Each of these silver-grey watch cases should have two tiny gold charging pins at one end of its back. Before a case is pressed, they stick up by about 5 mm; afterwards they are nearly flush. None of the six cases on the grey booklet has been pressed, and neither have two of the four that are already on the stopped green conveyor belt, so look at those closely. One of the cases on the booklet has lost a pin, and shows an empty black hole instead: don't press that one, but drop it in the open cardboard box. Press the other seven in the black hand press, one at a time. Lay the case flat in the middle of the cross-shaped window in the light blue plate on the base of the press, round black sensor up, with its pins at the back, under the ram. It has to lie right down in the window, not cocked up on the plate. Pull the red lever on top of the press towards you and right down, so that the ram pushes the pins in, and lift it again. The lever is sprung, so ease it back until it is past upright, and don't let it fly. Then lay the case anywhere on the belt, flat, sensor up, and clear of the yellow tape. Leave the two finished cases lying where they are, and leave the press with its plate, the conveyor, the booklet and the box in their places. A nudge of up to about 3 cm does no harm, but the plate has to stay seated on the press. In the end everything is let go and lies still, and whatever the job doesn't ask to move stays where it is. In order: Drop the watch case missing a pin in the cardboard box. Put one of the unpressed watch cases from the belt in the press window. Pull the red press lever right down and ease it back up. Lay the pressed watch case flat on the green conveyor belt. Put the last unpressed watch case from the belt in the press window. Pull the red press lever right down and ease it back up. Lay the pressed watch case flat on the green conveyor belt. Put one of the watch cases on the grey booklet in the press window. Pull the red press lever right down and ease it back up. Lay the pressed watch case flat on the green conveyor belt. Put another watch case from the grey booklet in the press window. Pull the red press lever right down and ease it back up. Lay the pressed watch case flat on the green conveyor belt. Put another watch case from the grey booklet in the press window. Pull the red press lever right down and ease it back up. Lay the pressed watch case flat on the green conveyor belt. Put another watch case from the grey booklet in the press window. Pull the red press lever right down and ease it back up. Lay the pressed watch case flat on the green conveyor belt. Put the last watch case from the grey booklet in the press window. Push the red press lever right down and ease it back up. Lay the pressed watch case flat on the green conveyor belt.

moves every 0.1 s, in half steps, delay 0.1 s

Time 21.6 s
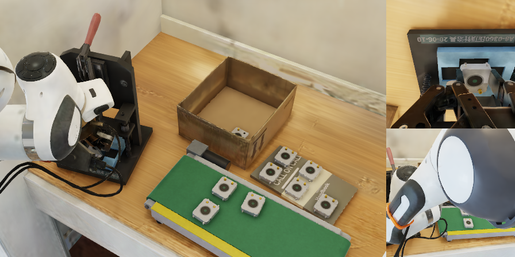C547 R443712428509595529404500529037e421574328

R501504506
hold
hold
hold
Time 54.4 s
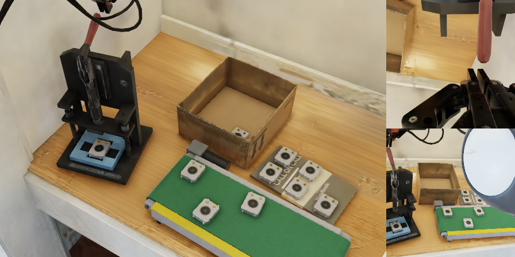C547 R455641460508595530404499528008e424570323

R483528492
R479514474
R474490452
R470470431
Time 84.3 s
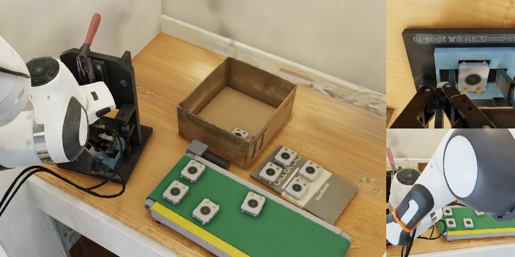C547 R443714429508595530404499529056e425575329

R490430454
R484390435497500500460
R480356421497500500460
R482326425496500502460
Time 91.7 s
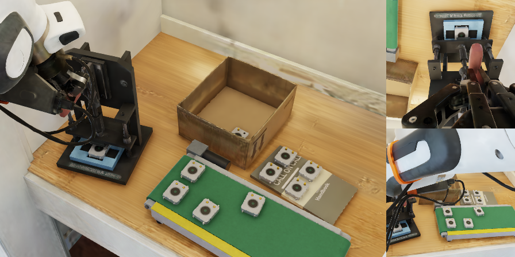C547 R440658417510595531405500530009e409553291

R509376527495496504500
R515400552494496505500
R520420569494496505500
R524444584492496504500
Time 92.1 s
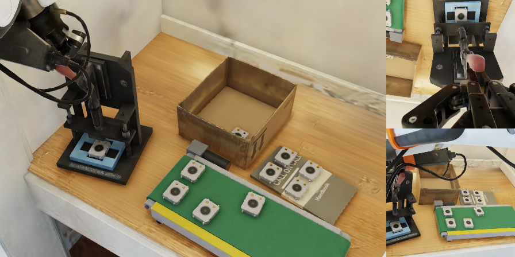C547 R442640423511594533405501531009e408553290

R528458595492494504500
R530472599492496504500
R530482599492498504500
R525494585492498501500
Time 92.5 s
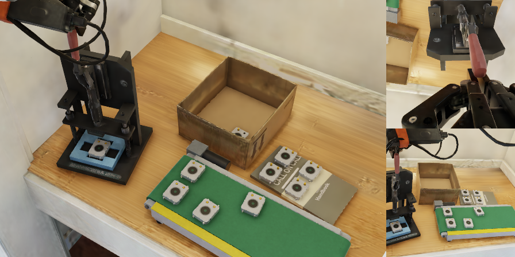C547 R446635438510594533404499529009e414556300

R522500573492498501500
R517500551492500501500
R512498534493500500500
R505486514493500500540
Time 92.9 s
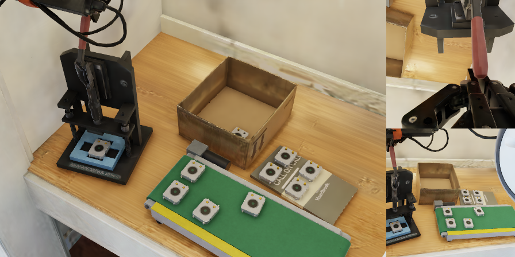C547 R450637451508594533404498529009e421562312

R500476497491500498540
R491466473491500498540
R486458459494498498540
R477470435497498498540
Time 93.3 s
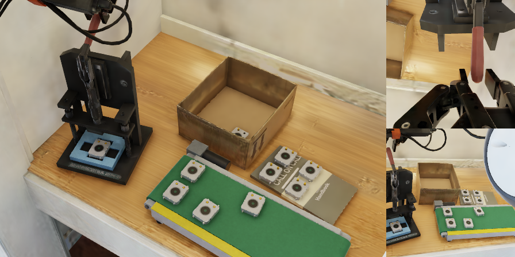C547 R451639452508595531404498530039e422564314

R467484409497498498540
R454512366497498498533
R445530339500498500524
R443562335502498501515
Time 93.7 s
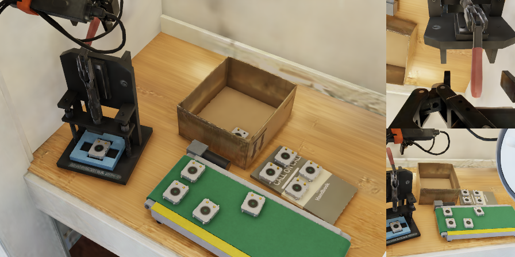C547 R449641444509595529404500529071e420561310

R447586339503498500506
R460618371
R473640404
R485654438
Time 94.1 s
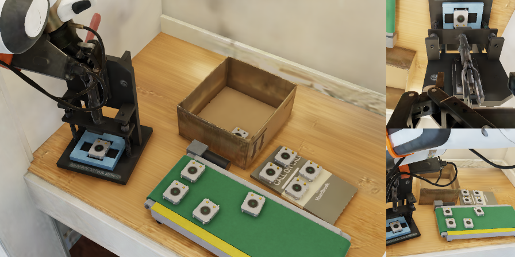C547 R442658427509596528404500529081e415556300

R496660466
R505656491
R508652509
R512636527
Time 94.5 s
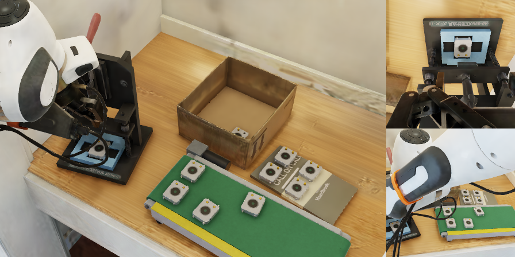C547 R441687421508595529404500528081e420561309

R514622541
R515592547
R517570551
R516546545
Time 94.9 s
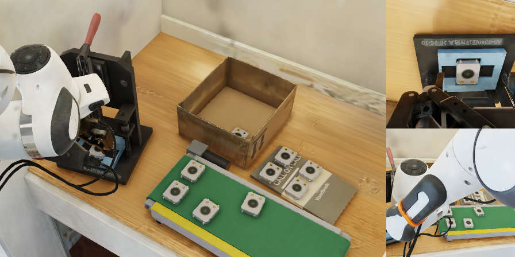C547 R442708424506596528404498528081e426570321

R516532538504502495500
R515518529504500495500
R515508524502500494500
R514494518502500494500
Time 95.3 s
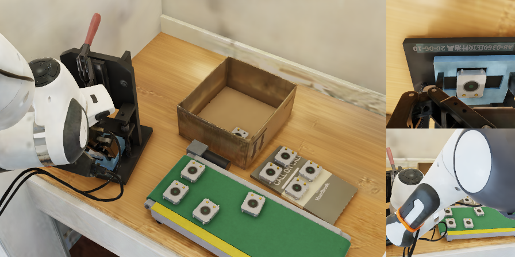C547 R442715426506596528404498528081e428575328

R512484517504502495500
R511478516505502494500
R512476514505500494500
R511476511502500494500
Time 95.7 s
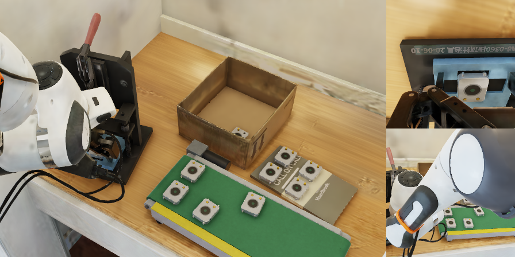C547 R442717427507596528404498529081e428577329

R511476511
R510478507
R508480503
R502486497
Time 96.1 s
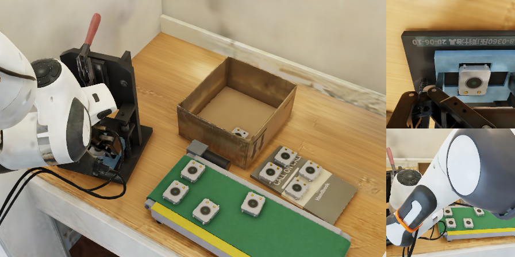C547 R443715429508595530404499529081e427577329

R502490494
R499496492
R499500489
R499502489
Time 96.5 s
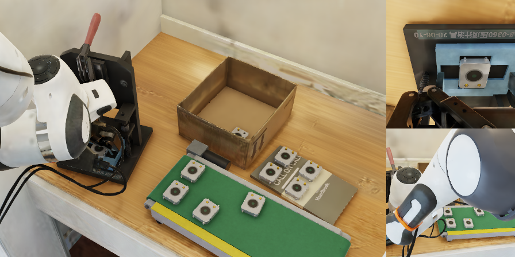C547 R444713430509595530404500529081e426576329

R497502490
R498500493
R496500495
R498498496
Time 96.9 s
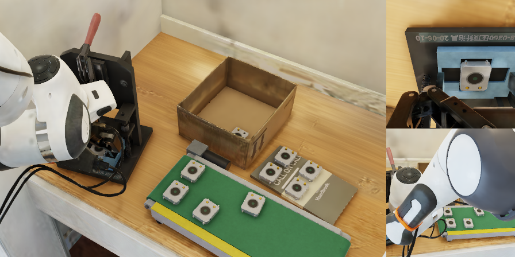C547 R444714429509595529404500529081e426576329

hold
hold
hold
hold
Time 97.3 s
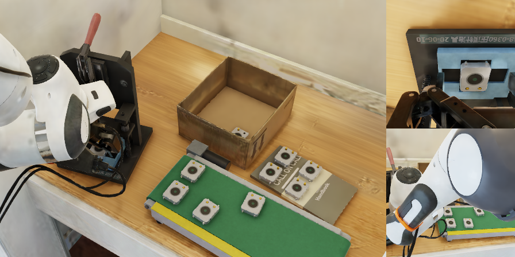C547 R444713428509595529404500529081e426575328

R500512507502500501480
R501524511502500501480
R501526511502500501460
R502524514502500501460
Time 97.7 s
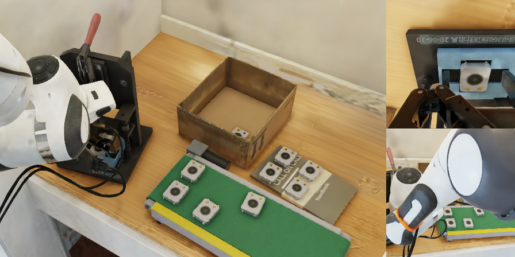C547 R444714428509595529404500529059e426576328

R502518514503500500461
R503510515503500500471
R502506514503500500480
R503504512503500500482
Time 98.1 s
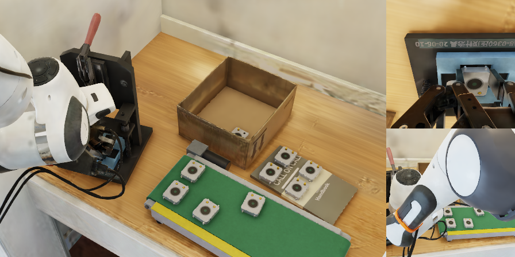C547 R443715428509596528404500529037e426575328

R503492510503500500483
R502482504503500500482
R501468488
R502456471
R509444442
R518438418
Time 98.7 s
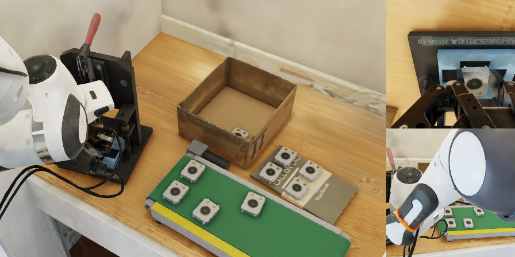C547 R444711426509595529404501529037e426573326

R549436407502506501490
R579438404502510501490
R612444410502514501490
R635450417502514501490
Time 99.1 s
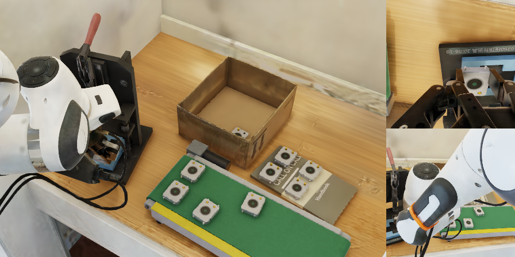C547 R451703414511595528406500535037e426566316

R648464432500514500490
R654474447500514500490
R657488467502514501490
R661498485502512501490
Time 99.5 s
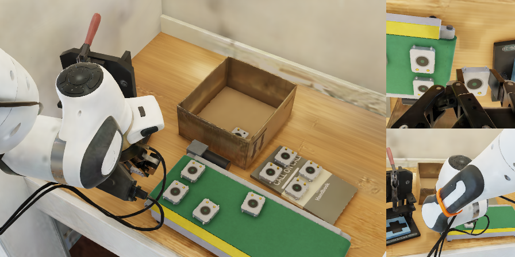C547 R477697400514595526411501546037e431563307

R662506503502510501490
R660516515503510502490
R641526523503508502490
R627534525503506502490
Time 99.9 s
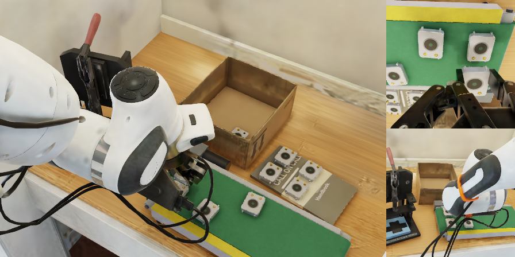C547 R497696397517595525415501552037e437565305

R593548526
R568558527
R541560526
R528558526
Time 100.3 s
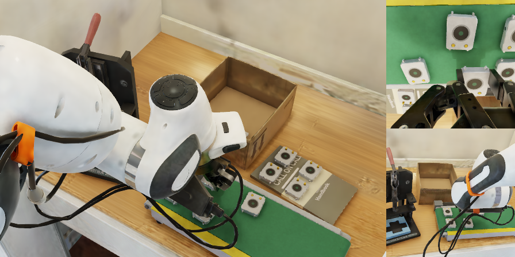C547 R508701397516596524417500555037e444570308

R522548524504496498490
R519540525505496496490
R522528524506496495490
R522518524506496495490
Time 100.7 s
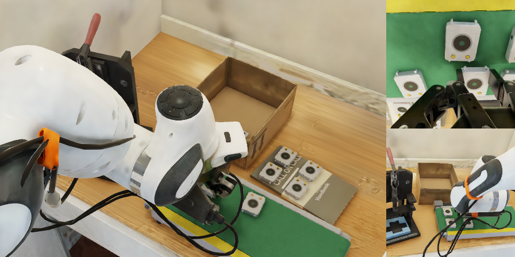C547 R508708397514596523417499555037e447573310

R525512524506496495490
R526510522505496494490
R526510522505496494490
R524510521505496494490
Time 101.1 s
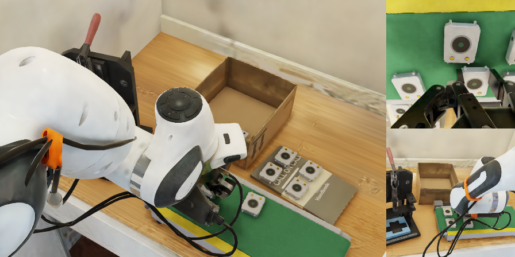C547 R508708398515596524417499555037e448574311

R521510519504496495490
R515510514
R510506507
R503502502
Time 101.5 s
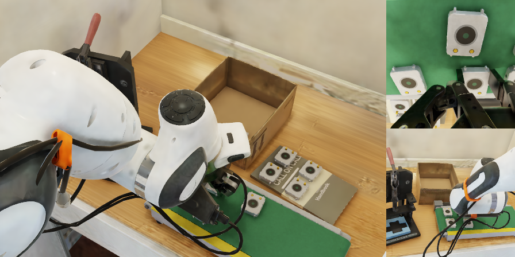C547 R511709400516595526416500554037e449576312

hold
R498496499
R498494496
R498496496
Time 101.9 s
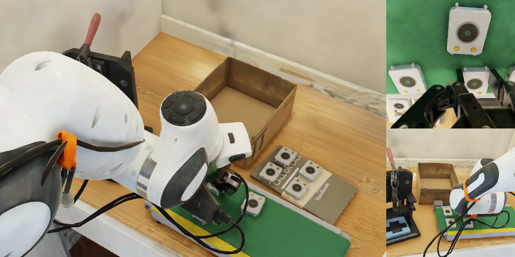C547 R511710400516595526416500554037e449576313

R498496496
R498496496
R498496496
R498496496
R498496496
R498496496500502500519
R496496495500502500519
R496496495500500500519
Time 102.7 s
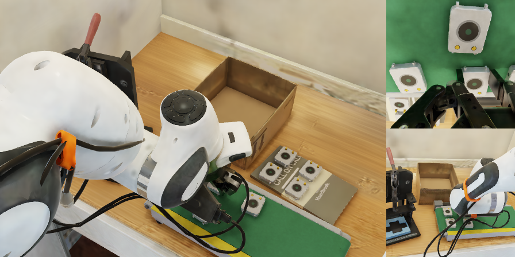C547 R511709400517595526416500553041e449576313

R495498496499500502511
R494480495
R495462496
R510452497499502502500
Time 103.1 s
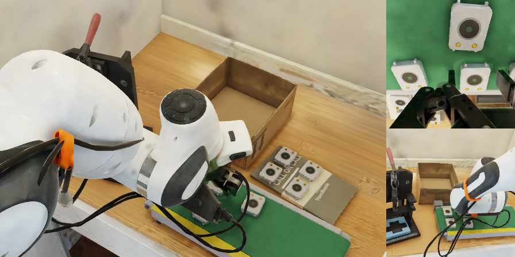C547 R512708401517595527416500553056e449575312

R521450499
R556468503499506504512
R588488510501508506511
R630506521500508507509
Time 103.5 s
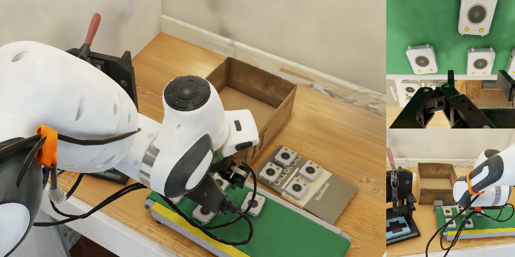C547 R516701400520595526417502555063e448574310

R657522532500508507500
R667534542502508507500
R667544548504508508500
R643556547504506508500
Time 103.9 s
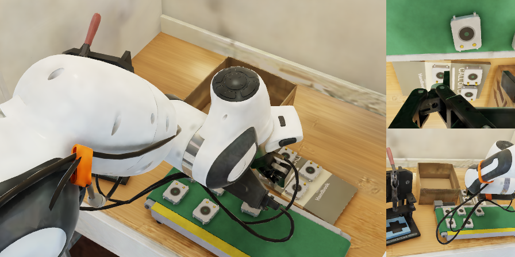C547 R537699400521595523420504560067e455580311

R623564544504504508500
R584580539505502506500
R554590534505500506500
R531588529505500506500
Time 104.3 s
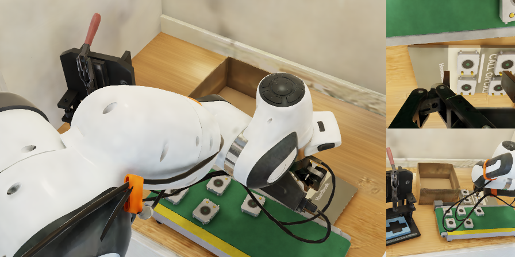C547 R553706403522595522422503562067e463593315

R520578523504498505500
R516560522505498504500
R516548522505498504500
R514532521
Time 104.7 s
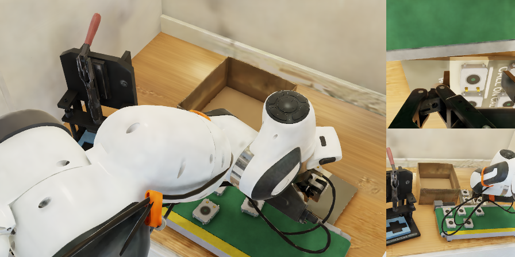C547 R554716403520596522422502563067e467601317

R514522521
R513516520
R511514519
R508516516
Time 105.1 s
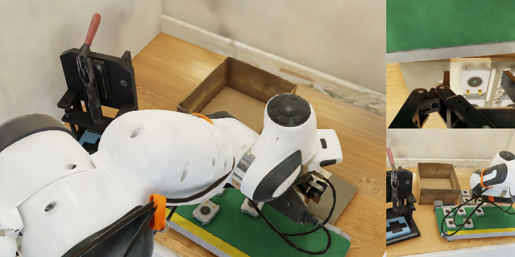C547 R555718404520596522422502563067e467603317

R508516516
R507516513
R504512511
R502506507
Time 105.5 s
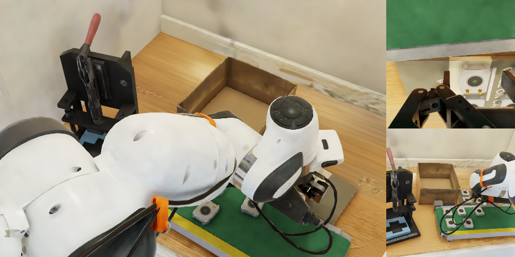C547 R555719405519595524422500562067e468605318

hold
hold
R498496499
R498496496
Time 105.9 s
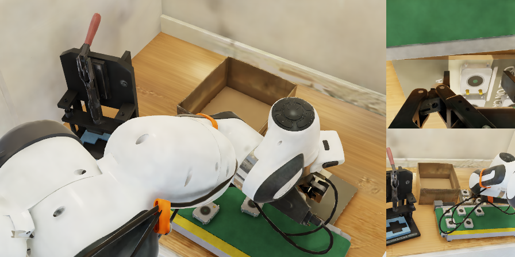C547 R556720406519595524422500562067e468606318

R496498495
R496498495
R496498495
R496498495
R496498495
R496498495
R496498495500500500460
R495500496500498500460
R495500496500498500460
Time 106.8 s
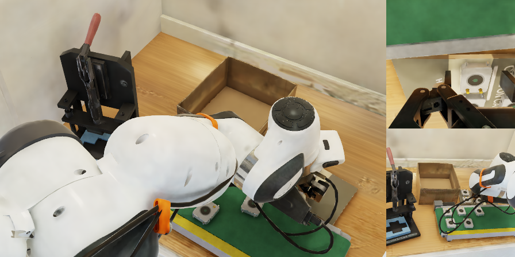C547 R556720406519595525422500562060e468606318

R495500496500498500465
R495500496500500500475
R497498498500500500482
R498476496500500500482
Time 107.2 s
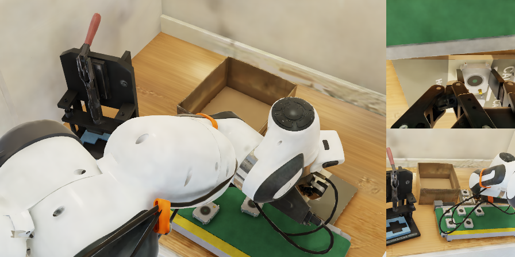C547 R556720406519595524421500562037e468605318

R500452497500500500482
R485420496
R468398496499496502490
R425406496499494502490
